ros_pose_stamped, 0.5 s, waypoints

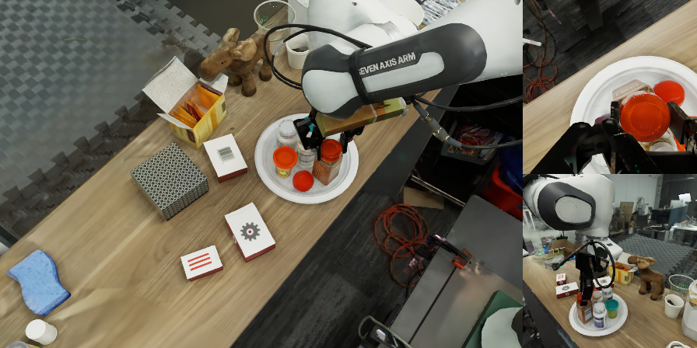R 481 -45 110, -20 12 -97, 54 84 -1, 45. Camera 281 404 898, 30 -36 -88, -77 -64 0
pose: {position: {x: 0.4811, y: -0.0453, z: 0.1098}, orientation: {x: -0.278, y: -0.954, z: -0.029, w: 0.111}}
gripper: {position: 0.0446}

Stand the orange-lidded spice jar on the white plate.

pose: {position: {x: 0.4831, y: -0.0459, z: 0.1029}, orientation: {x: -0.278, y: -0.955, z: -0.028, w: 0.100}}
gripper: {position: 0.0042}
